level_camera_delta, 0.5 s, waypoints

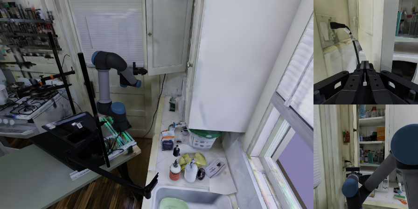R -80 692 1533, 99 9 13, 13 0 -99, 1. Camera 1055, 0 58 81, 100 0 0

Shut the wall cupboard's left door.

R579497350500512500499
